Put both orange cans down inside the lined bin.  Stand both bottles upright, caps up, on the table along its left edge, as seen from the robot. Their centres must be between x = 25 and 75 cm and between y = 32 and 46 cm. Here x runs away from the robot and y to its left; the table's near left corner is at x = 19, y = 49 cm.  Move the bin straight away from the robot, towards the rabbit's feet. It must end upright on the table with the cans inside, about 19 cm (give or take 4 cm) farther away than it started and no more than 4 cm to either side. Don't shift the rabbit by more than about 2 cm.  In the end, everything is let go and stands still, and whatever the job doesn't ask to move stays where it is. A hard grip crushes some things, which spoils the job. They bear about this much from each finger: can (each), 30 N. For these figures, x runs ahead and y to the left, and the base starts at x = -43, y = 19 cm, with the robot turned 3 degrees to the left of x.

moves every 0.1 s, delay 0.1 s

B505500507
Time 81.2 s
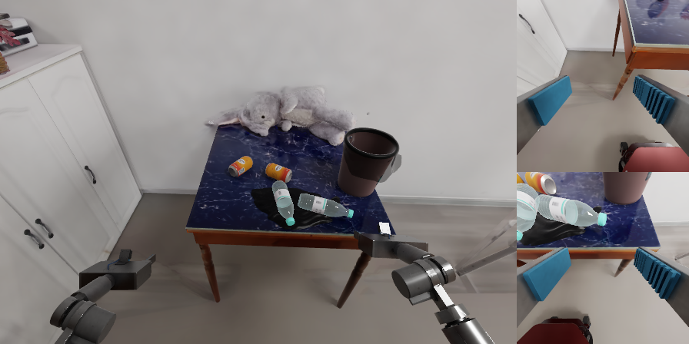C542 R587670362499568573600504498074e593630243 L404683349501566575600499500074e398633227 E500541

R502497502 L500498501 B510500512
R503497502 L501498502 B514500515
R502498501 B517501518
R501499501 B518501518
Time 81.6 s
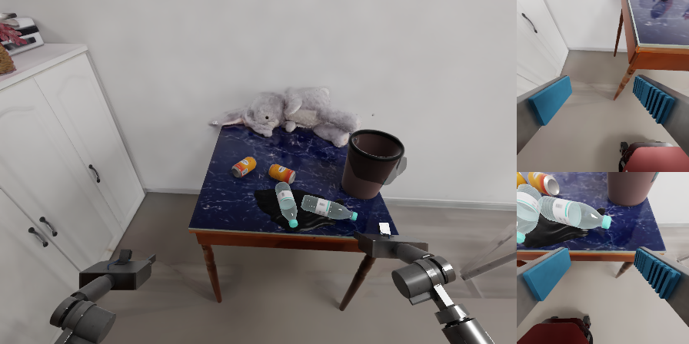C541 R588668367498568573600504499074e596628248 L406682352500566575600499501074e401631231 E500541

R501499501 B518501518
R501499501 B518501518
B518501518
B518501518
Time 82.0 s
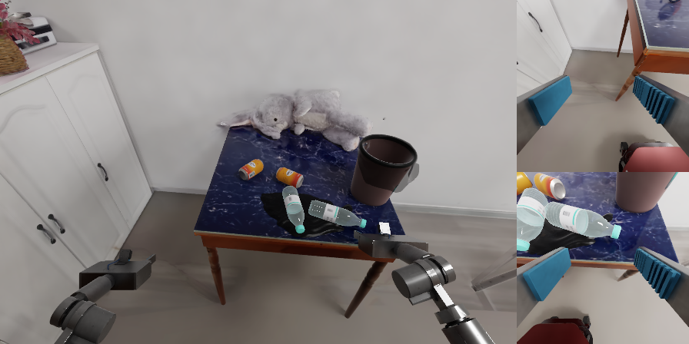C541 R591666367498568573600504499074e599626248 L408680353501566575600499500074e403629232 E500541

B518501518
B518501518
B518502518
B518502518
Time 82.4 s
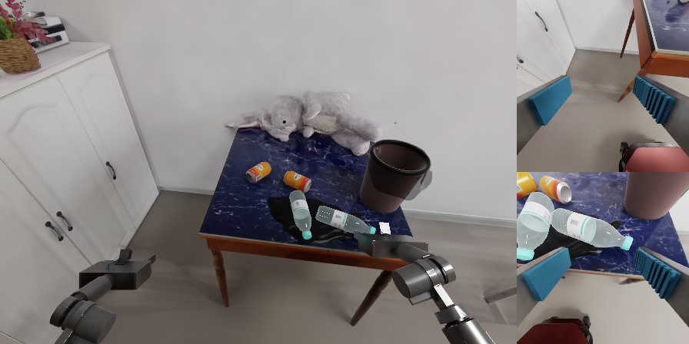C541 R592671373498568573600504499074e600631254 L409684359500566575600499500074e404634238 E500541

B518502518
B518501518
B518501518
B518501518
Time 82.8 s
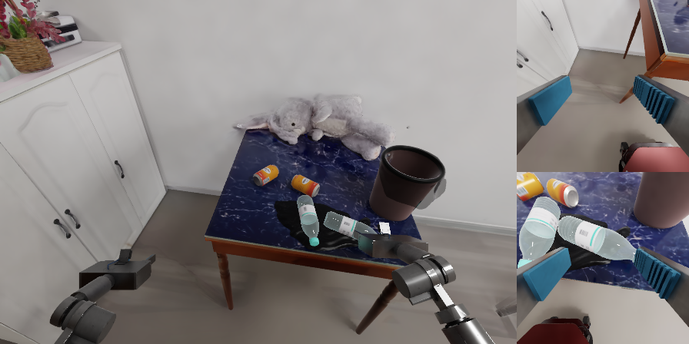C542 R589671365498568573600504499074e596631246 L406685351500566575600499500074e401634229 E500541

B518501518
B518502518
B518502518
B518502518
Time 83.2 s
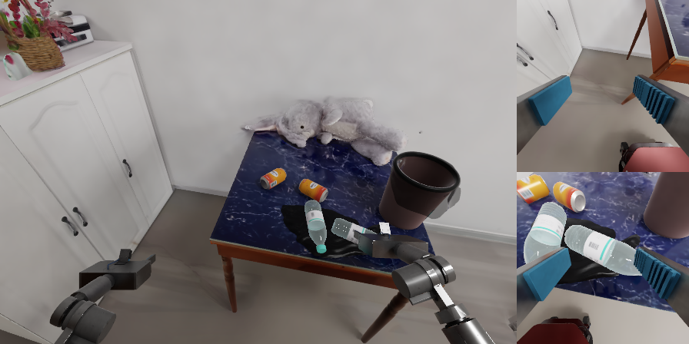C540 R589667371498568573600504499074e597627252 L406680356500566575600499501074e402630234 E500541

B518501518
B518501518
B518501518
B518501518
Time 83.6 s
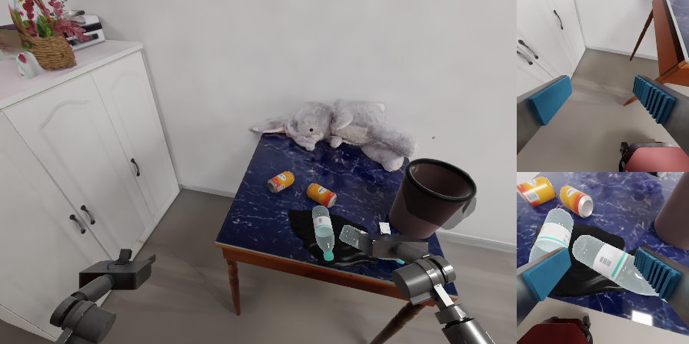C541 R590671367498568573600504499074e598631248 L407684352500566575600499501074e403634231 E500541

B518501518
B518501518
B518501518
B518501518
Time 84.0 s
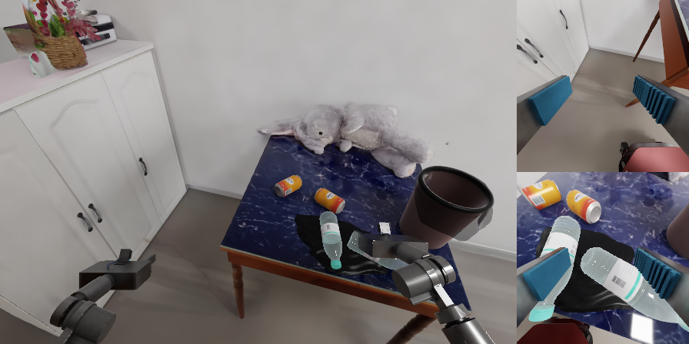C541 R589670370497568573600504500074e599630251 L407683353499566575600499502074e404633231 E500541

B518502518
B518502518
B518502518
B518501518
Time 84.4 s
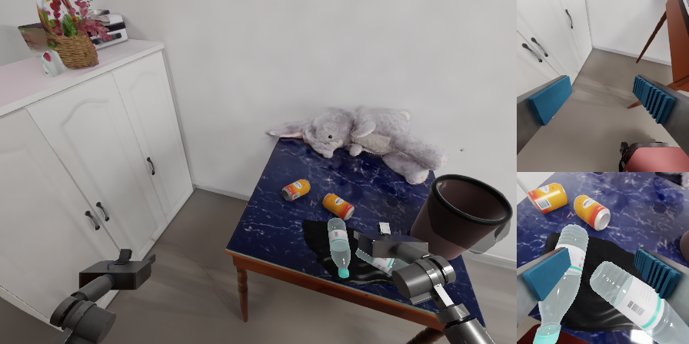C541 R590670368498568573600504499074e597630248 L407683354500566575600499500074e402633232 E500541

B518501518
B518501518
B518501518
B518501518
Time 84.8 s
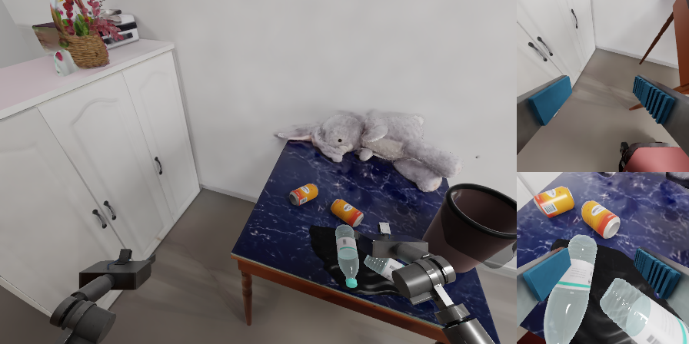C540 R591665371498568573600504498074e598625252 L408679357501566575600499500074e403628236 E500541

B518501518
B519501518
B519501518
B519501518
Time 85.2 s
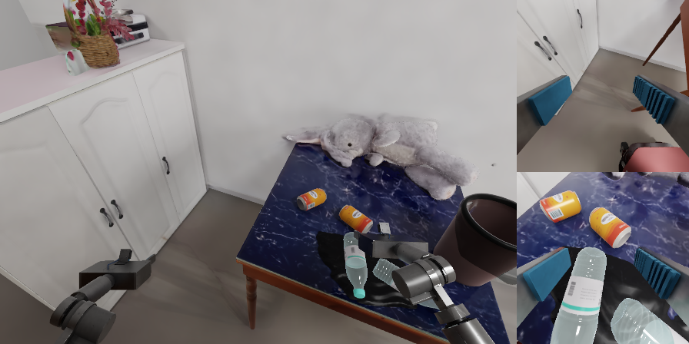C541 R592669368498568573600504499074e600629249 L409683354500566575600499501074e405632232 E500541

B518501518
B518501518
B518501518
B518501518
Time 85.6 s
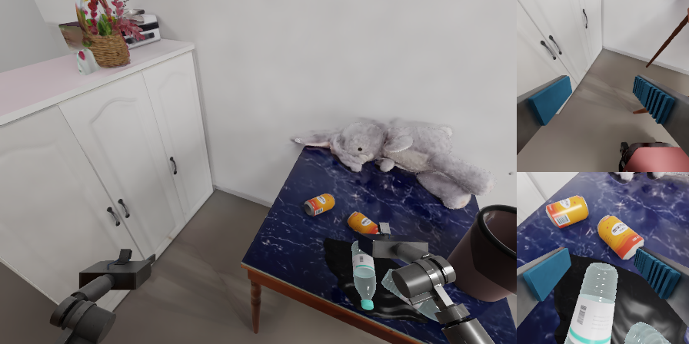C541 R589672368499568573600504497074e595632249 L406685357501566575600499499074e400635235 E500541

B518501518
B518501518
B518501518
B518501518
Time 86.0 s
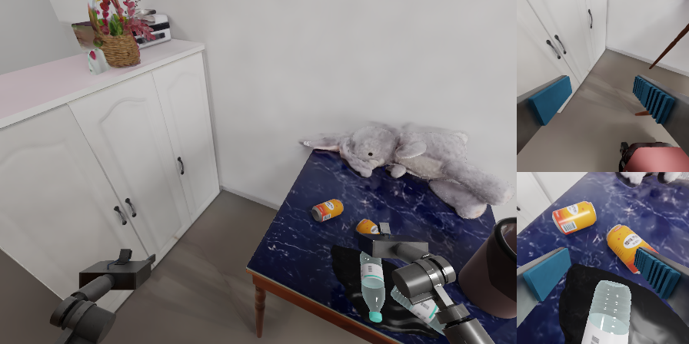C541 R589667367498568573600504499074e597627248 L406681352500566575600499501074e402630230 E500541

B518501518
B518501518
B518501518
B518501518
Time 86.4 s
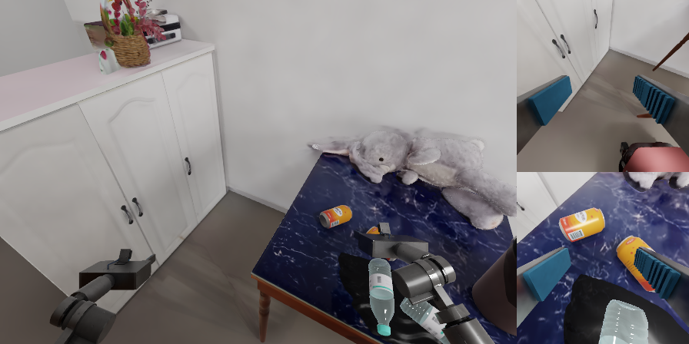C541 R593667368498568573600504499074e601628249 L409681353500566575600499501074e406630231 E500541

B519501518
B519501518
B519501518
B518501518
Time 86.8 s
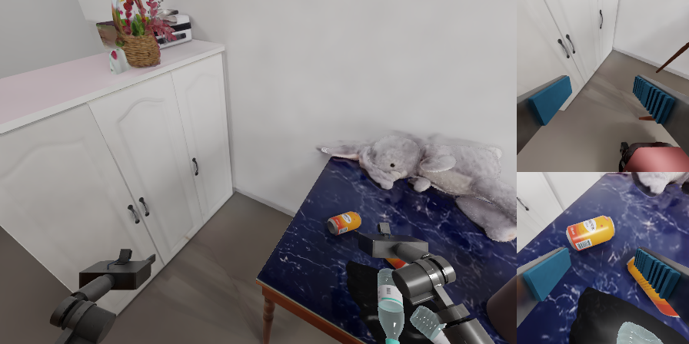C541 R593669371498568573600504500074e601629252 L410682356500566575600499501074e406632234 E500541

B518501518
B518501518
B518501518
B518501518
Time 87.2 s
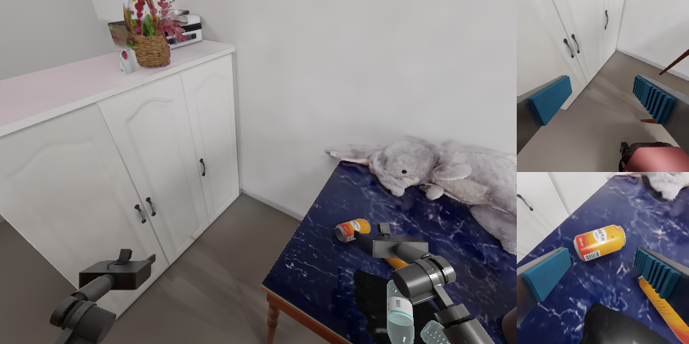C541 R588666368497568573600504500074e596626249 L405679352500566575600499502074e401629230 E500541

B518501518
B518501518
B519501518
B519501518
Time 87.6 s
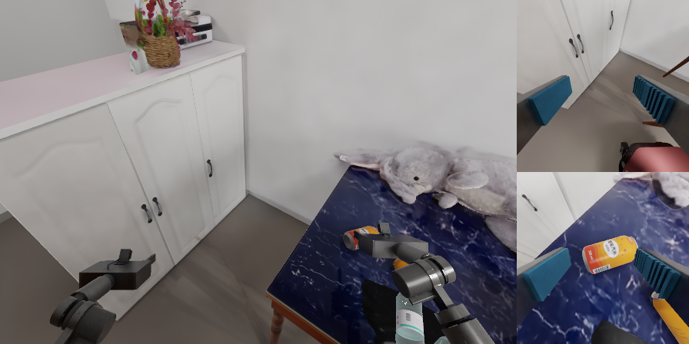C541 R592669370497568573600504500074e601629251 L409682354499566575600499502074e406632232 E500541

B519501518
B518501518
B518501518
B518501518
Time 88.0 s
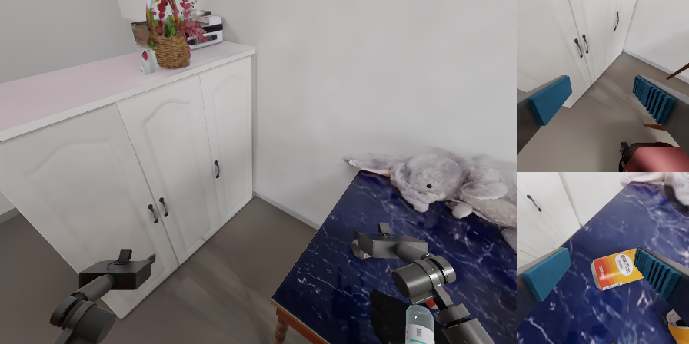C541 R590669370498568573600504499074e598629251 L407683356500566575600499501074e403632234 E500541

B518501518
B518500518
B518500518
B518500518
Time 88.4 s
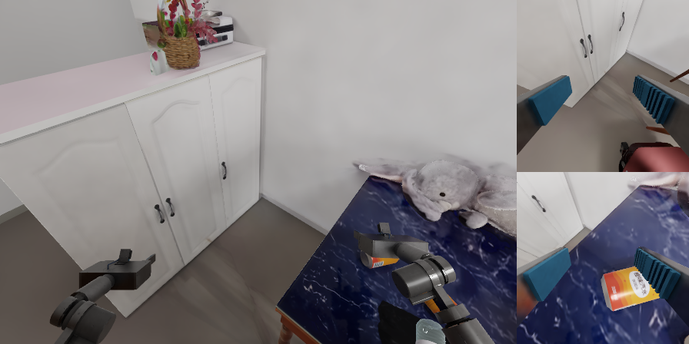C541 R591667370498568573600504499074e598627250 L408680356500566575600499500074e403630234 E500541

B519501518
B519501518
B519501518
B513501513
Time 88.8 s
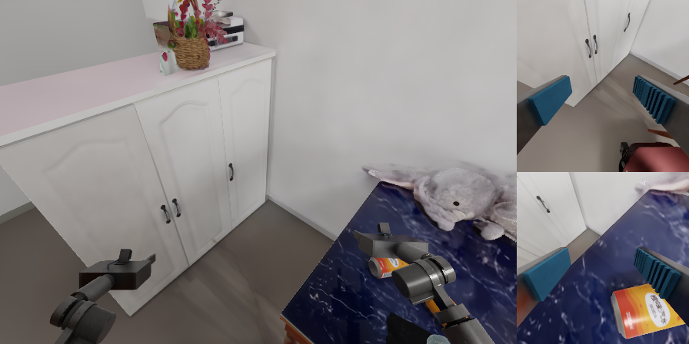C541 R591669369498568573600504498074e598629249 L408683355501566575600499500074e403632233 E500541

B508500508
hold
hold
hold
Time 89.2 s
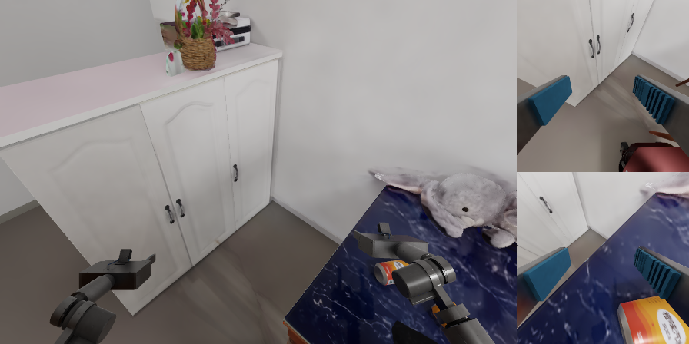C542 R590669364499568573600504498074e597629245 L407683352501566575600499500074e401632230 E499541

hold
E271524
E271524
E318508
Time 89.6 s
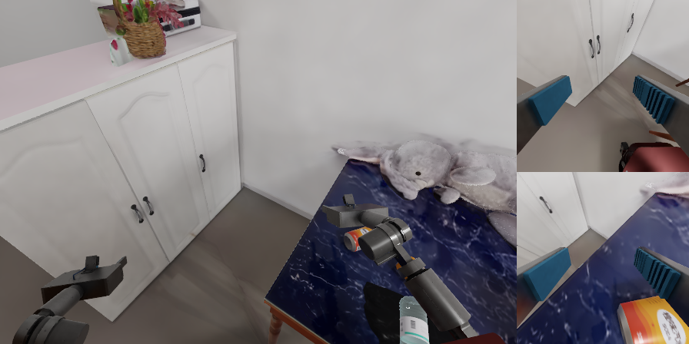C544 R569669382486568572599504515074e596629265 L390682338488566574599499517074e406632217 E486544

E388500
E460500
E493500
hold
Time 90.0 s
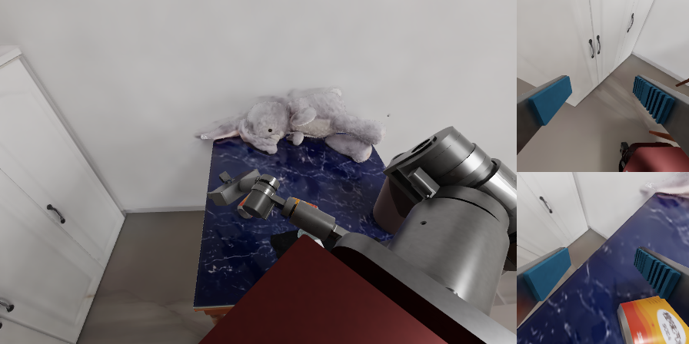C546 R464663388446568550570504571074e555623310 L347677247447566552569499572074e431626159 E454546

hold
R506500500499501500500
R511499500498503500500
R515500501494509500500
R517501500490514500500e502498510
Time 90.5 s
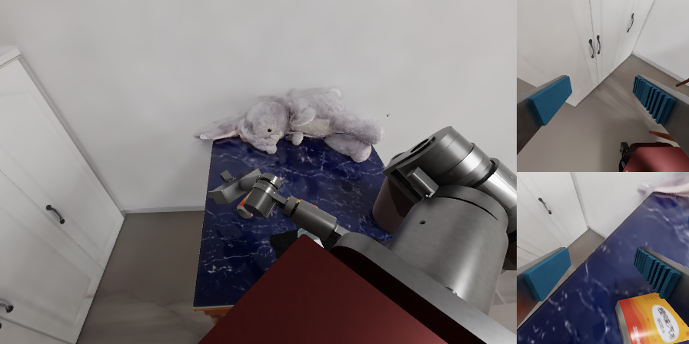C546 R465662388446568550571505570074e555624310 L347677247446566552569499572074e431626159 E454546

R516500499487519500500e494497511
R517500502485522500500
R516501500484524501500
R515501499483524500500
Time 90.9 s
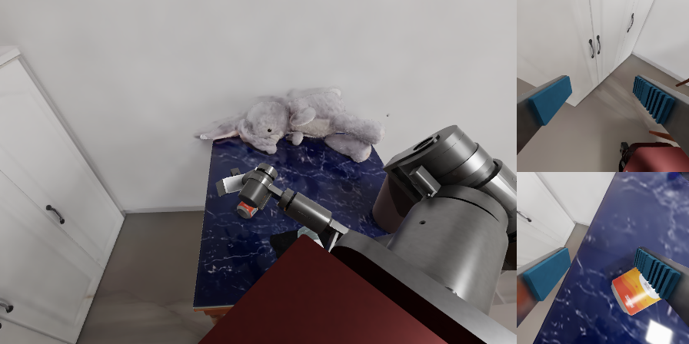C546 R475663389464580548590517539074e550622314 L347677247446566552569499572074e431626159 E454546

R516501499482524500500
R516501499483525501500
R516502499483525500500
R515502500483524500500
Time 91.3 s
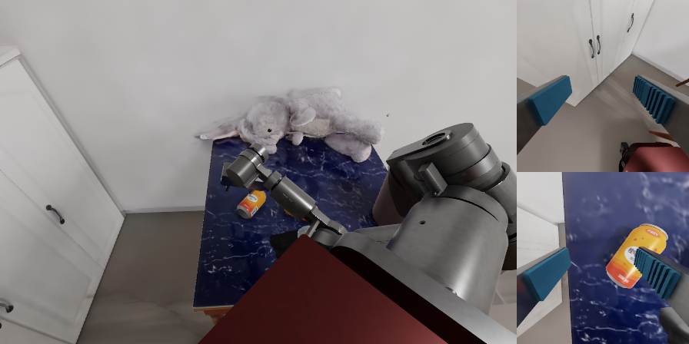C546 R483664389480591536597522496074e539618318 L347677247446566552569499572074e431626159 E454546

R515503500483524501500
R515504499484524501500
R514504499487520500500
R514505500489516500500
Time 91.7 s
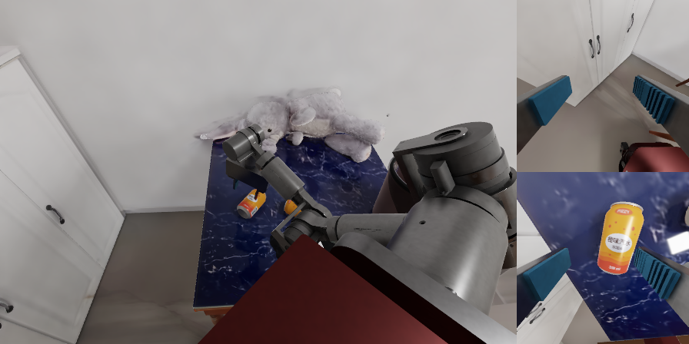C546 R489666388490598517588517457074e531613324 L347677247446566552569499572074e431626159 E454546

R513505501493509501500
R511505500497504501500
R506504500
R502501500
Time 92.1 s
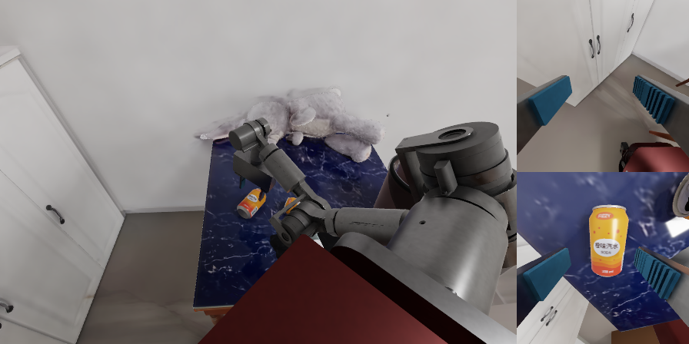C546 R493668388490599510582514445074e531611328 L347677247446566552569499572074e431626159 E454546

hold
hold
R501506499
R502511498
R501523499
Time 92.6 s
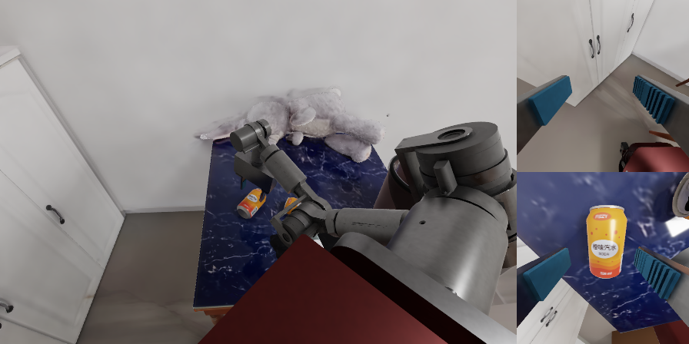C546 R494669388490599510582514444074e532612327 L347677247446566552569499572074e431626159 E454546

R500534500500501499500
R500531501
R498525502
R498517502
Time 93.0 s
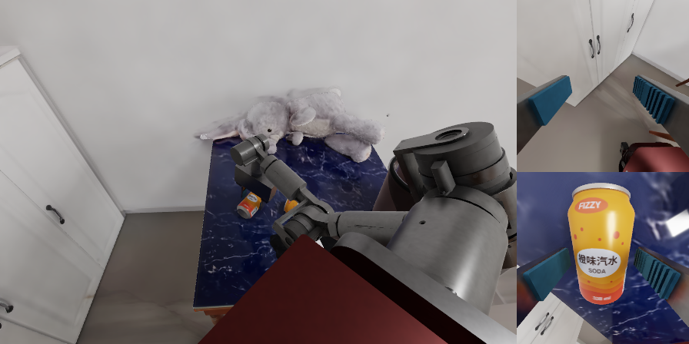C546 R494681388491599510582513444074e533613326 L347677247446566552569499572074e431626159 E454546

R500511501
R500505500
hold
hold
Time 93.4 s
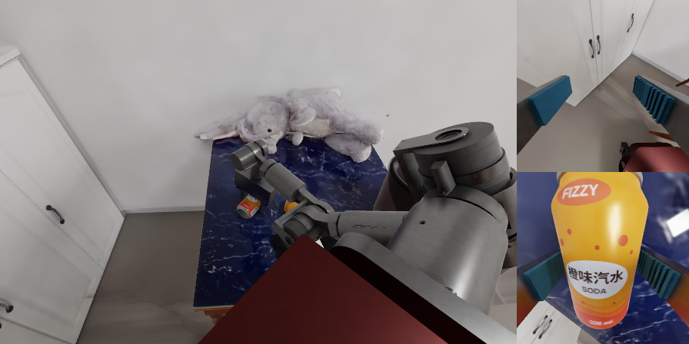C546 R494686389491599510582513444074e533613326 L347677247446566552569499572074e431626159 E454546

hold
R500501500500500500495
R500501500500500500495
R500501500500500500490
R500501500500500500490
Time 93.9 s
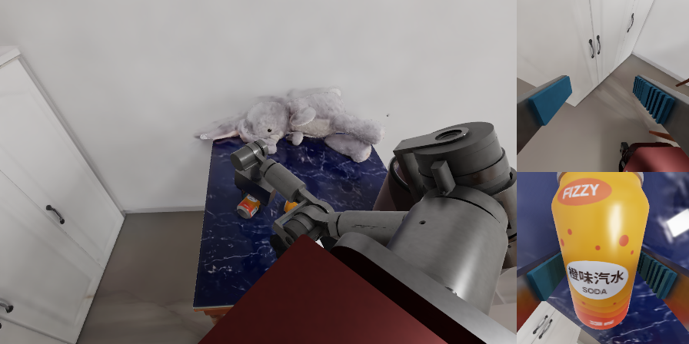C546 R494686389491599510582513444068e533613326 L347677247446566552569499572074e431626159 E454546

R500494501500500500490
R500488500500500500495
R501476500500500500490
R502465501500500500495
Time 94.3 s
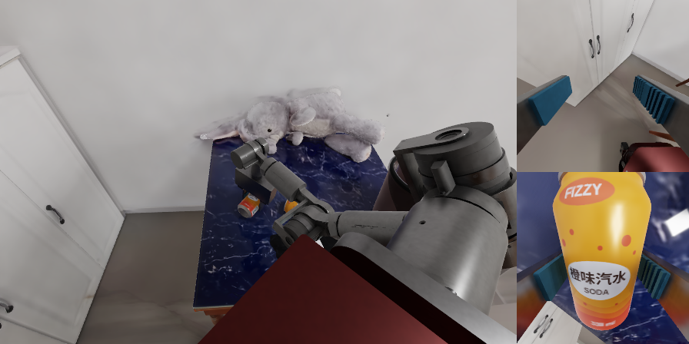C546 R495683388492599510581512443064e533613326 L347677247446566552569499572074e431626159 E454546

R508454504500500500495
R516446507500500500495
R528449512499501500505
R537455516
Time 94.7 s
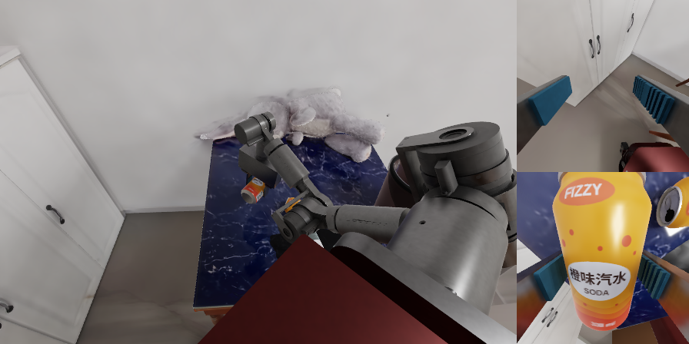C546 R500662390492599509581512443064e533610331 L347677246446566552569499572074e431626159 E454546

R546465520499503500500
R552472523499504499500
R555475520499505499500
R556475517499506499500
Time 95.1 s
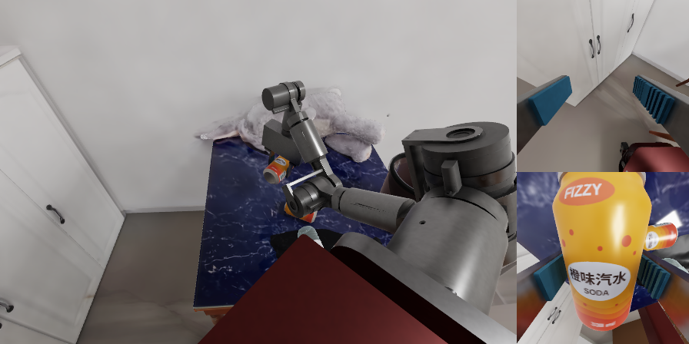C546 R520647399493599508579510439064e540605342 L347677246446566552569499572074e431626159 E454546

R557475513498505499500
R557473510498505499500
R557472506499506499500
R556471503499506499500
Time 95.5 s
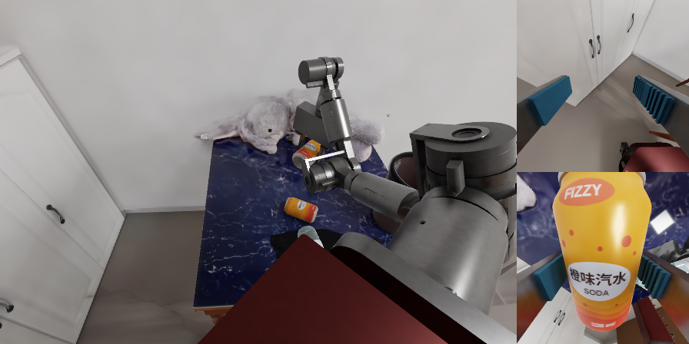C546 R542637404495600506575508434064e550600350 L347677247446566552569499572074e431626159 E454546

R556471500498506499500
R556471497498506499500
R557474493498505499500e542483508
R558477489498505499500e546485503
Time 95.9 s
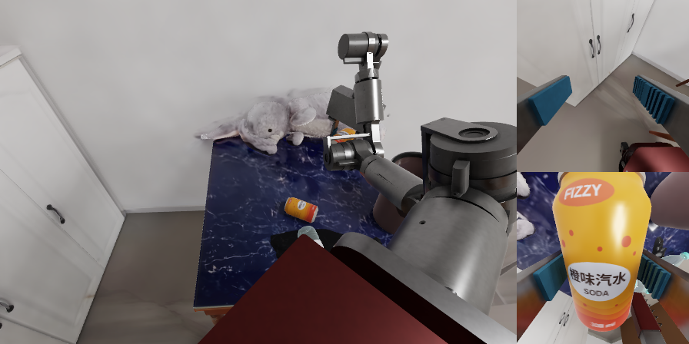C546 R569623404497600503568505427064e565591357 L347677246446566552569499572074e431626159 E454546

R560483484499506498500
R559488480499506499500
R558494476498505499500
R557498473498504499500
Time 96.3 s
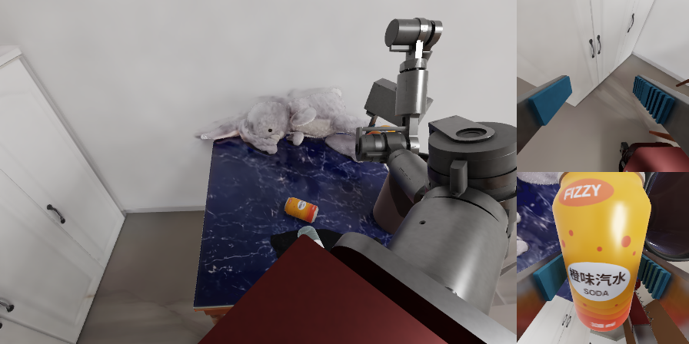C546 R595616397499600501562502422064e584587355 L347677247446566552569499572074e431626159 E454546

R555503470499503499500e544503476
R553506468e542505472
R544506472
R535506477
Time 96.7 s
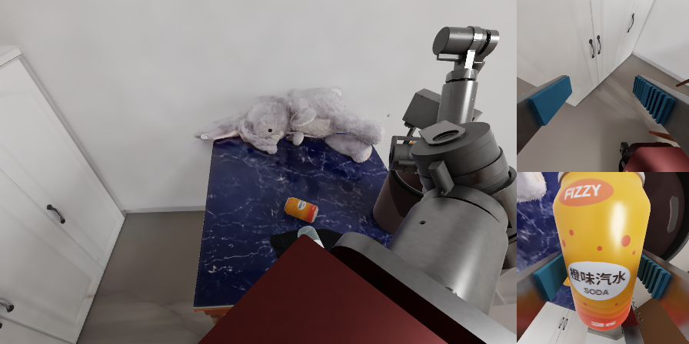C546 R618617384499600500559500420064e600588347 L347677247446566552569499572074e431626159 E454546

R523504485
R514502491
R507501496
hold
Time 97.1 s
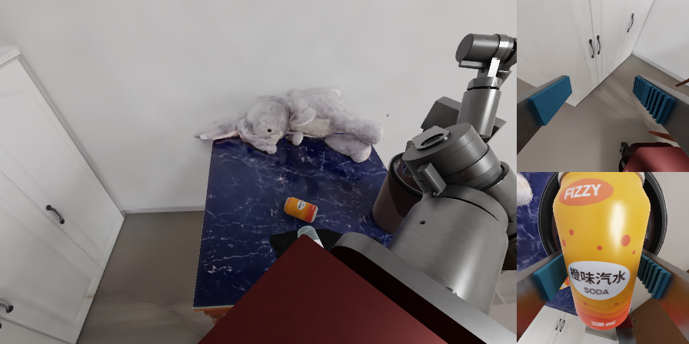C546 R627619378499600499559500419064e606589342 L347677247446566552569499572074e431626159 E454546

hold
hold
R500506501
R501512502
R502525502500501500500
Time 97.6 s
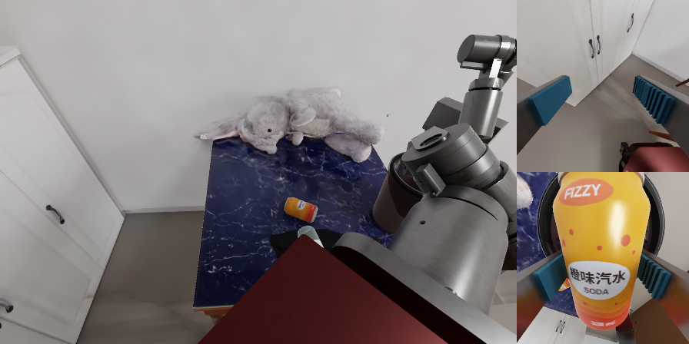C546 R628619378500600500559500419064e606589341 L347677247446566552569499572074e431626159 E454546

R503536502
R502547500
R501554499
R500559499
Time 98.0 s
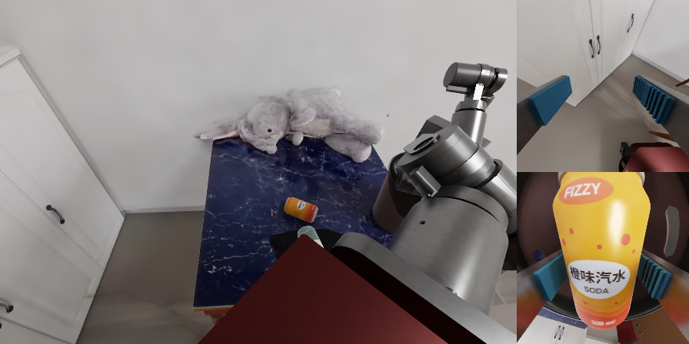C546 R629637380500600501558501419064e603598336 L347677247446566552569499572074e431626159 E454546

R499563499
R498558500502500502500
R497551502505500504500e500515476
R496546505507500505500e503511477
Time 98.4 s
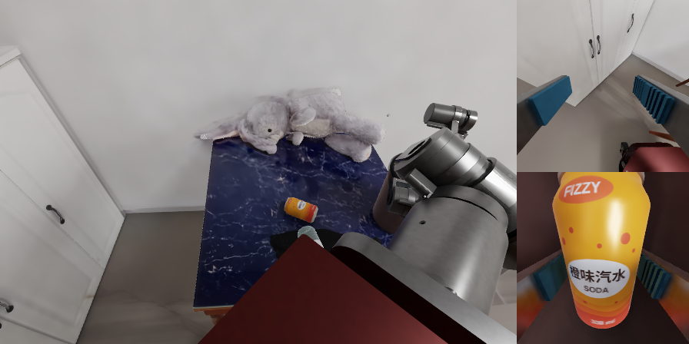C546 R628662380498600503558504419064e598608328 L347677247446566552569499572074e431626159 E454546

R495543506507500505500
R496532505504500503500
R497524503
R498517502e510498491
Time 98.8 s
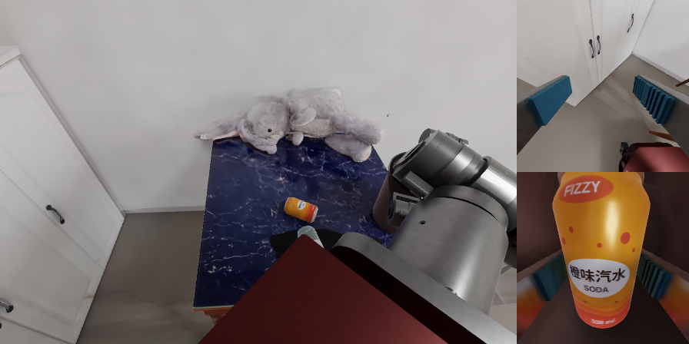C546 R626678382492599511558513420064e598612321 L347677247446566552569499572074e431626159 E454546

R499512501e513496490
R500506499
hold
hold
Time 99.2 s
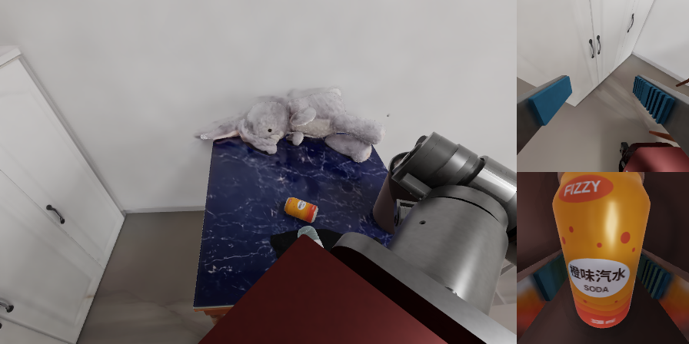C546 R626683383492599511558514420064e601611319 L347677247446566552569499572074e431626159 E454546

hold
R500500500500500500514
R500500500500500500510
R501494499
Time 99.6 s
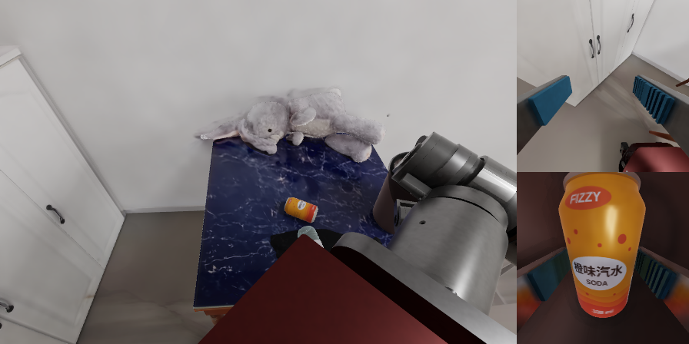C546 R626683383492599511558514420072e601611319 L347677247446566552569499572074e431626159 E454546

R502488498e509496494
R503475496498500499500e513492496
R505463493496500498500
R506449493494500495500
